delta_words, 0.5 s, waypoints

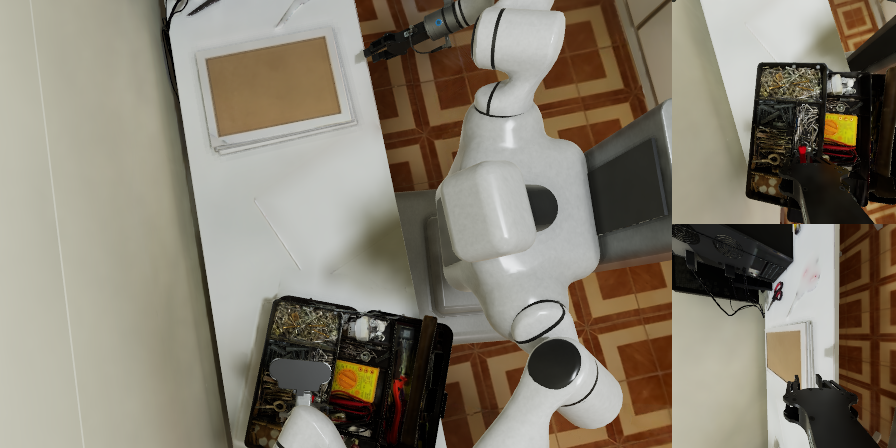R 85 1211 580, -83 53 -18, 51 85 11, 36. L -53 1136 -178, -1 100 0, 100 1 -9, 20. Camera 1301, 0 99 15, 100 0 0

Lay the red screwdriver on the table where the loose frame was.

R right 0 tipaway 0 open 1 L right 2 down 17 tipaway 0 open 1
